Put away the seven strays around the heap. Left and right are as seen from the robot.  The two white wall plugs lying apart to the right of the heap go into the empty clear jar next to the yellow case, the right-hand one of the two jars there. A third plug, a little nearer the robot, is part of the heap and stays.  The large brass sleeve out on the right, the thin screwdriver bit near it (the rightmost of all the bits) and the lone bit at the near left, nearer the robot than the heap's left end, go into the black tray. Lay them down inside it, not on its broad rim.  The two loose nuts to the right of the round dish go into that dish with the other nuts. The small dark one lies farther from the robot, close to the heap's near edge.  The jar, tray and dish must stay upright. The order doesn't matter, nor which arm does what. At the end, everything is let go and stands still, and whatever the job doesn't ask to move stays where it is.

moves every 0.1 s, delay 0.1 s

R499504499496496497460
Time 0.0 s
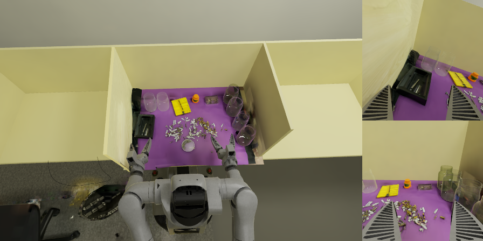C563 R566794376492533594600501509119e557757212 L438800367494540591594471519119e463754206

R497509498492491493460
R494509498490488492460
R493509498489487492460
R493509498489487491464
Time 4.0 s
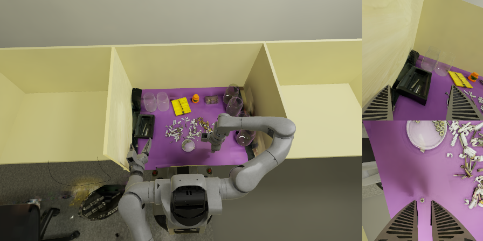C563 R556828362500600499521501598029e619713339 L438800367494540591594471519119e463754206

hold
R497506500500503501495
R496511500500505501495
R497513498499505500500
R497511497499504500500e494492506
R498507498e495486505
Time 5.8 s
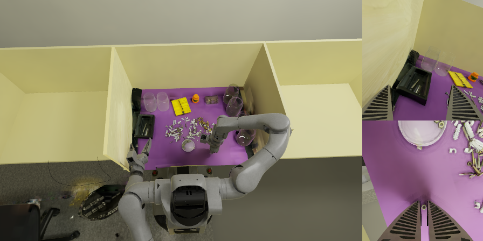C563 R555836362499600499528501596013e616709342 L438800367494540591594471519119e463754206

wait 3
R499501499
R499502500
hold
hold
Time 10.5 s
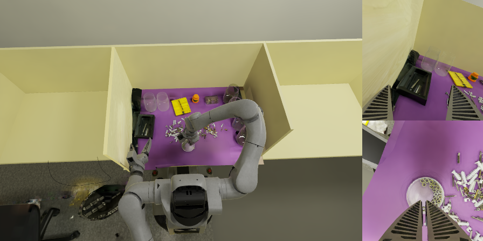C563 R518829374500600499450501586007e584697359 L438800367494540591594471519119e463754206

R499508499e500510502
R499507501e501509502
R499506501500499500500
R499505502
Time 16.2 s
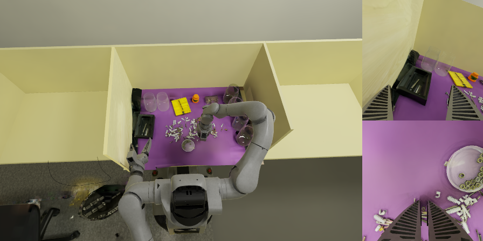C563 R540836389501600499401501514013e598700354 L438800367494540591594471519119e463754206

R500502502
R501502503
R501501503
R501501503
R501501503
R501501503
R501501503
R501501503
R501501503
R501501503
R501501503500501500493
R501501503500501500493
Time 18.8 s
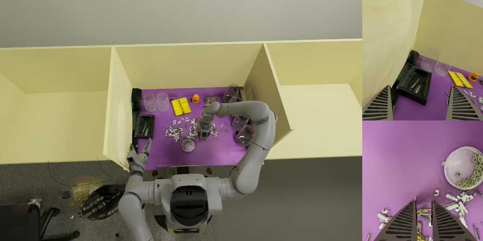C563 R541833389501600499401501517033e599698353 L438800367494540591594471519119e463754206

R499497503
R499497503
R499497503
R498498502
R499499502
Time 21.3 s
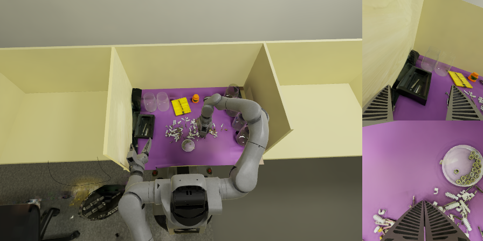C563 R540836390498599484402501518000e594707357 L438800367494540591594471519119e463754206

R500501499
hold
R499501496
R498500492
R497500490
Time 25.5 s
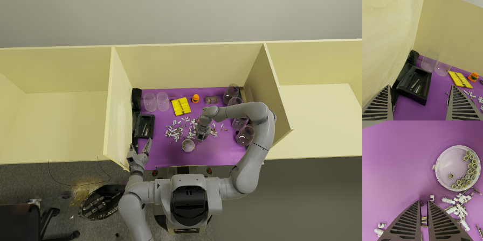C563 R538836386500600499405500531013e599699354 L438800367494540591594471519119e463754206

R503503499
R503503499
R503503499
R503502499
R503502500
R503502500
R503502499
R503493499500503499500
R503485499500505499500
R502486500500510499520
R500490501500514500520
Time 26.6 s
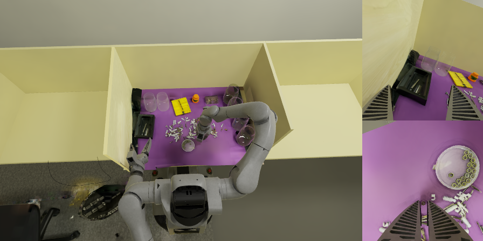C563 R539834386501600499407501537018e599698353 L438800367494540591594471519119e463754206

R499495500500515500510
R499497500500516500500
R500499499500516500500
R500501498500516500500
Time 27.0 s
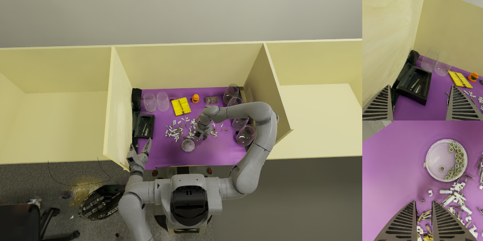C563 R539832386501600500418501557033e600698352 L438800367494540591594471519119e463754206

R498501498500515500500e504510500
R498501499500513500500e504511500
R501502496499508500500
R500501496
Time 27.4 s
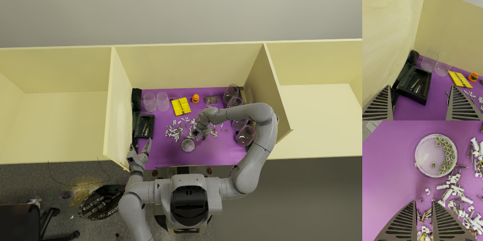C563 R539832387501600500430500571033e601700353 L438800367494540591594471519119e463754206

R498500497
R498500498
R498500498
R498500498
R498500499
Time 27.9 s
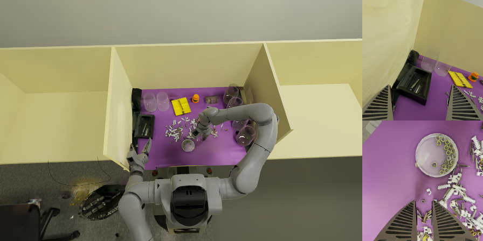C563 R539832386501600500431501572033e601701352 L438800367494540591594471519119e463754206

hold
hold
hold
R500503500500500500487
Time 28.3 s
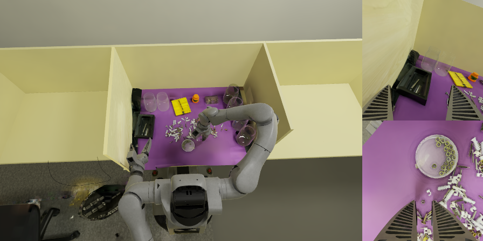C563 R539832386501600500431501572033e601701353 L438800367494540591594471519119e463754206

R500506500500500500487
R501507500500500500495
R502506501
R502506501
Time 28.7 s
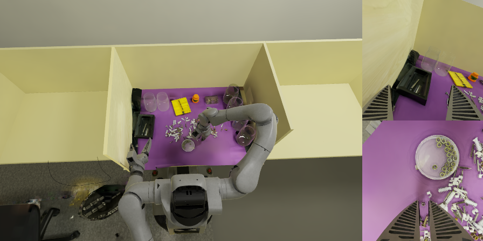C563 R538834385500600499431501573019e601702353 L438800367494540591594471519119e463754206

R502506501
R503505501
R503504502
R503504502
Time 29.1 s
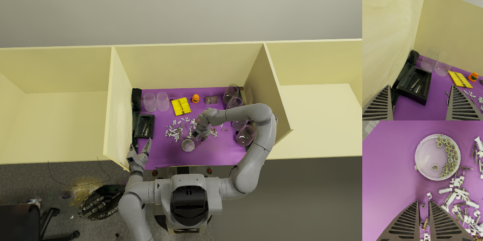C563 R538836385500600499431501573019e601703353 L438800367494540591594471519119e463754206

R503504502500499500493
R503503501500499500493
R502502500
R502502500
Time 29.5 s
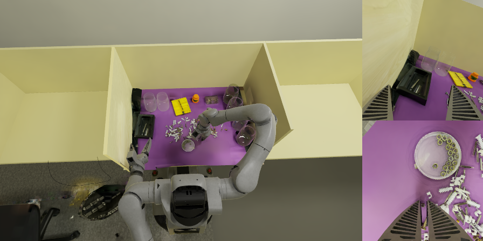C563 R538836386500600499431501572012e601704353 L438800367494540591594471519119e463754206

R502502500
hold
hold
hold
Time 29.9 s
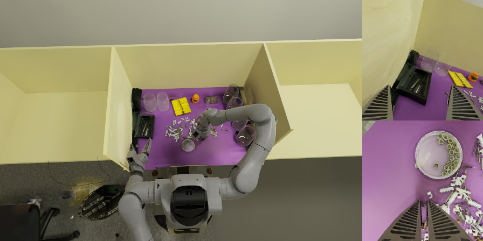C563 R539837386500600499431501572012e601704353 L438800367494540591594471519119e463754206

R500500500500500499494
R500500500500500499494
hold
hold
hold
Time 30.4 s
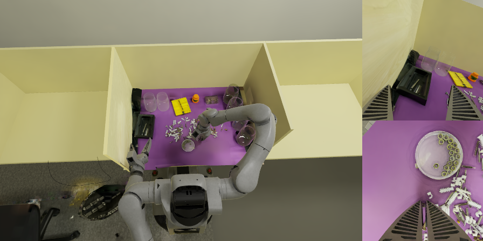C563 R538837386500600499430501572007e601703353 L438800367494540591594471519119e463754206

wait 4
R500487500
R498473499500502500500
R487472494500508500500
R479478490501514500500
R475489486501516499500
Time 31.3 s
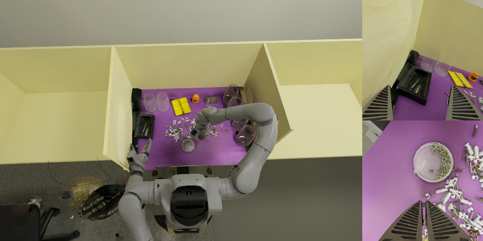C563 R535829383500600498436501577007e600700353 L438800367494540591594471519119e463754206

R474497485500517499500
R474502481499517499500e481522514
R476503481500516499500e481526514
R488505485499510499500
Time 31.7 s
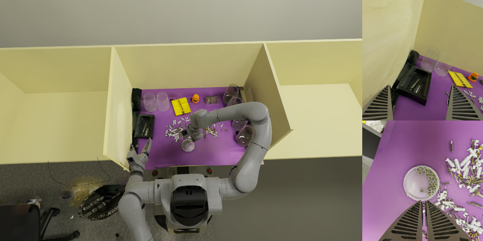C563 R523826378499600500457499590007e593704357 L438800367494540591594471519119e463754206

R491507487499508499500
R485505489499509499500
R487506488499509499500
R491504491499506499500
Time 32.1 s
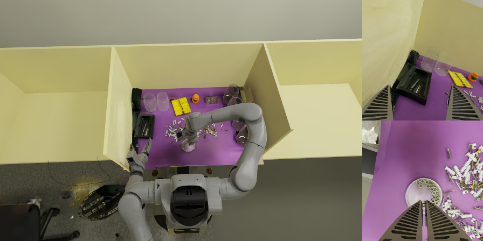C563 R517828373499600500470500595007e588711360 L438800367494540591594471519119e463754206

R497507493499503499500e490498503
R498508497e492493502
R496506500501501500500
R497505499
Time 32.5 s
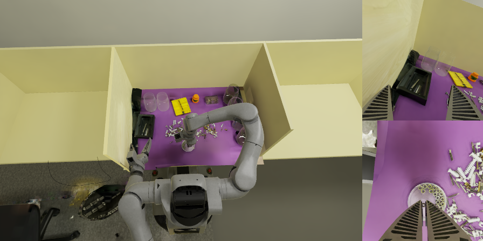C563 R515831371500600499474501597007e584712361 L438800367494540591594471519119e463754206

R499505497e494495501
R499505498e494492501
R496503501500501500500
R497503500
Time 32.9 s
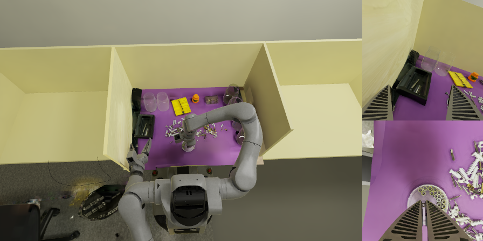C563 R515833371500600499475501597007e582712362 L438800367494540591594471519119e463754206

R499502498
R500501497e498495500
R500500498e498494500
R498498501
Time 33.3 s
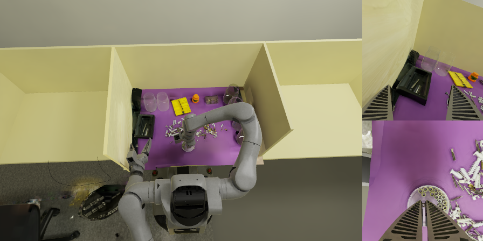C563 R515834370500600499476501597007e582712362 L438800367494540591594471519119e463754206

hold
hold
hold
hold
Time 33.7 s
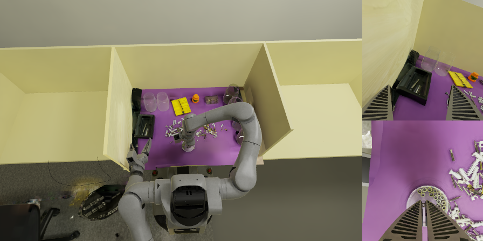C563 R515834371500600499476501597007e581711362 L438800367494540591594471519119e463754206

hold
hold
R500500499500500500511
R500500499500500500511
R500500500500500500507
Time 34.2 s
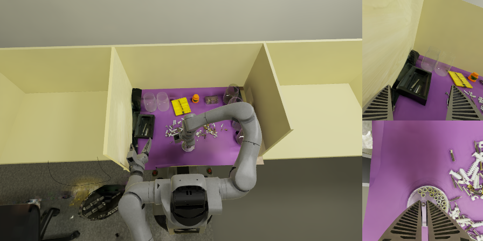C563 R515834370500600499476501597013e581711362 L438800367494540591594471519119e463754206

hold
hold
hold
R505489502500501500518
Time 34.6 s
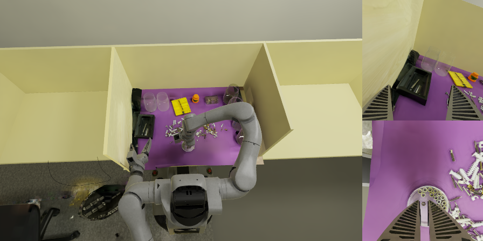C563 R515834370500600499476501597016e582710362 L438800367494540591594471519119e463754206

R510478504500502500518
R520481509500505500509
R529490513500507500500
R535497514500509500500
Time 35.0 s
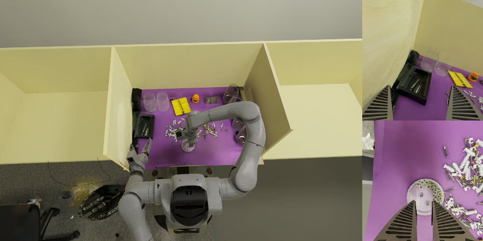C563 R520828373500600499481501598033e586707360 L438800367494540591594471519119e463754206

R533498515500509500500
R532499514500508500500e522493488
R532499515500508500500e521493487
R531497517501508500500
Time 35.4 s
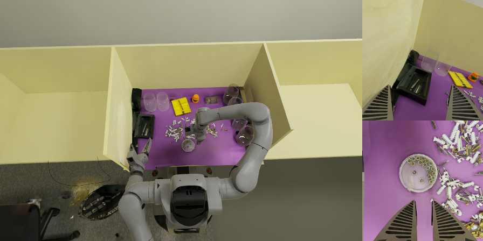C563 R533828378500600498492502600033e596705356 L438800367494540591594471519119e463754206

R532498517501508500500
R532499516500508500500
R532499515500509501500
R532498515501509501500
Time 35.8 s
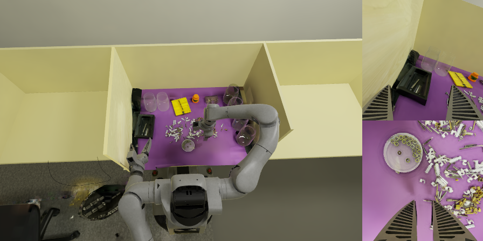C563 R546828385500600499504501600033e604704351 L438800367494540591594471519119e463754206

R533498515501508500500
R533498516500508500500
R532499516500508500500
R532499516500508500500
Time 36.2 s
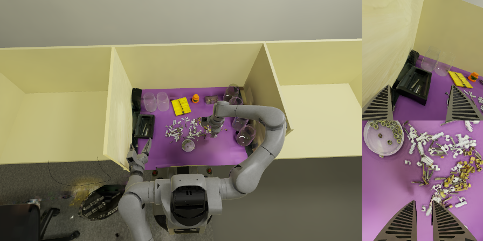C563 R559827391500600499515501599033e611704346 L438800367494540591594471519119e463754206

R532499514500508500500e513509488
R533499515500509500500e513510488
R534501511499509500500
R522501506500505500500
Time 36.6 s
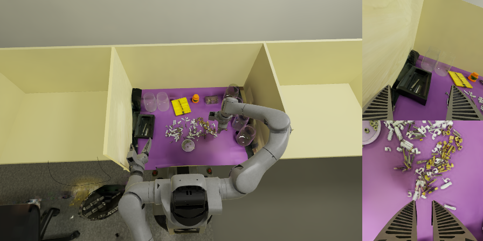C563 R571827398499600499527501596033e615706343 L438800367494540591594471519119e463754206

R517503506500504500500
R519504508500504500500
R519506507500503500500
R513505503500502500500
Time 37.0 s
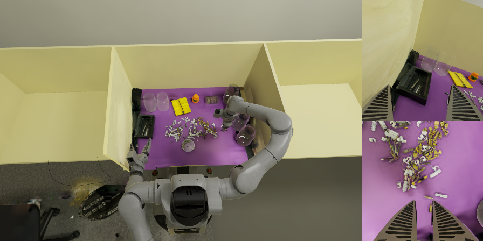C563 R578827402499600500532501595033e617707341 L438800367494540591594471519119e463754206

R510506502
R509508501
R508508500
R507507500
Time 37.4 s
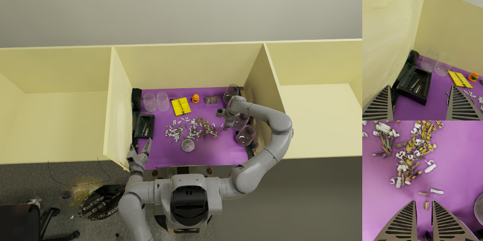C563 R582829403499600500534500594033e618709340 L438800367494540591594471519119e463754206

R506506500
R506506500
R506506500
R506506499499501499500
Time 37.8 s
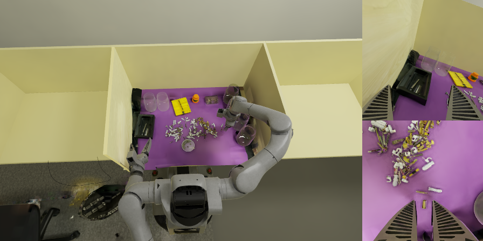C563 R583831404499600500534500594033e618710340 L438800367494540591594471519119e463754206

R504504498
R503502498
R502501499
R502501499
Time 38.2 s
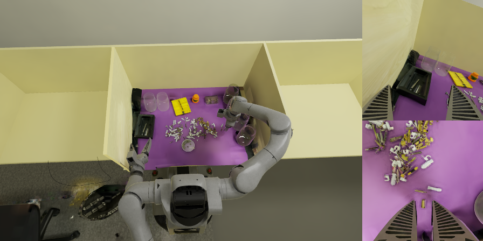C563 R584832404499600500534500594033e618710341 L438800367494540591594471519119e463754206

R502501498
R502501498
R502501498
R501501499
hold
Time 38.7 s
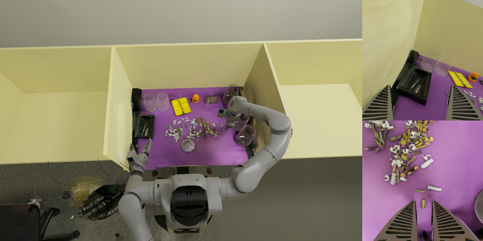C563 R584832404499600499534501594033e618710341 L438800367494540591594471519119e463754206

hold
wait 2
R501503500500500500489
R501506500500500501489
R501507500500500501495
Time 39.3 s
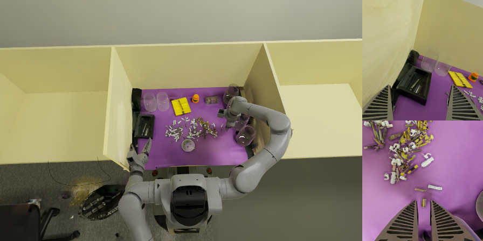C563 R585833404500600499535501594024e618711341 L438800367494540591594471519119e463754206

R500506501
R500506501
R499506502
R499504503
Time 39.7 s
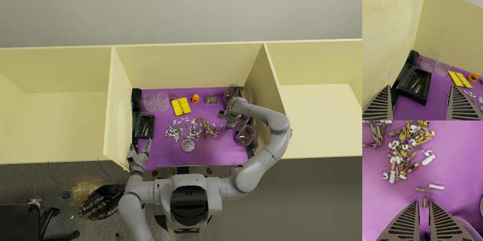C563 R586836403499600498535502594021e618712341 L438800367494540591594471519119e463754206

R498503503
R498502503
R498502503501499500491
R498501504501499500491
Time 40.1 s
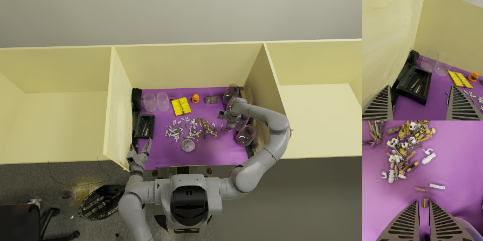C563 R586837403499600498535502594019e618712341 L438800367494540591594471519119e463754206

R497501502
R497500502
R497500502
R497500502
R497500502
R497500502
R497500502
R497500502
R497500502501499501495
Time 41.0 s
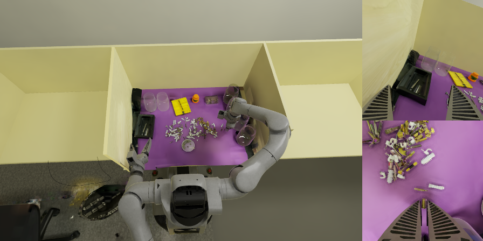C563 R586837403500600499535501594012e617713341 L438800367494540591594471519119e463754206

R497500502501499501495
R498500502
R498500501
R498500501
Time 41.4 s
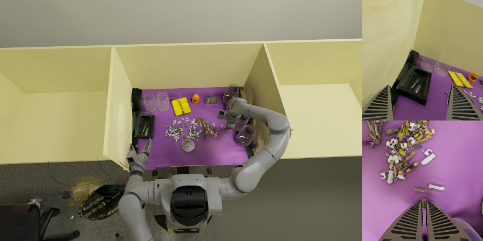C563 R586837403499600499535501594008e618713341 L438800367494540591594471519119e463754206

R498500502
R498500502
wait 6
R497486502
R495472502
R486472503501499500500
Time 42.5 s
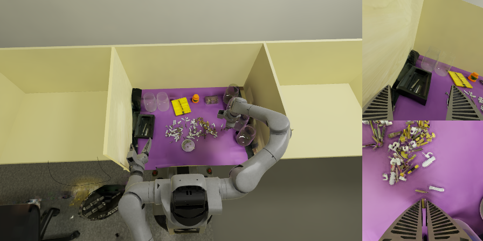C563 R584834404499600499534501594008e617711341 L438800367494540591594471519119e463754206

R477479504502498500500
R469488505503497501500
R468495505503497501500e494505507
R466499503502497501500e493509509
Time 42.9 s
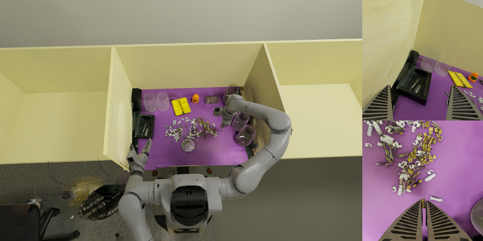C563 R574826406497600502531499595008e616708343 L438800367494540591594471519119e463754206

R468503499502498501500
R468503499502497501500
R467502500502497501500
R466501502502497501500
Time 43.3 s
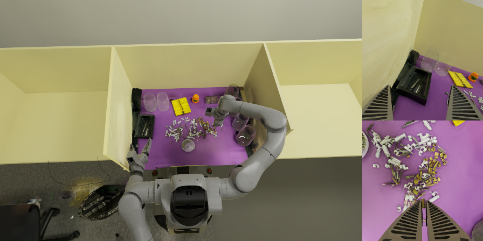C563 R558826407495600506527495596008e611711347 L438800367494540591594471519119e463754206

R467501502502497501500
R467500502502497501500
R467500501502497501500
R467501502502497501500
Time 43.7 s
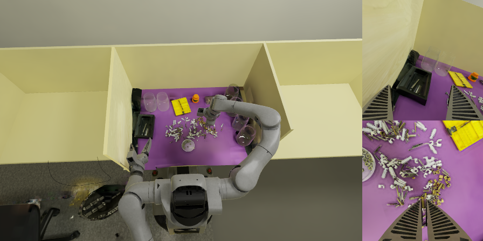C563 R544825407492599509524493597008e605712352 L438800367494540591594471519119e463754206

R467501503502497501500
R467500503502497501500
R467500503502497501500
R467501503502497501500
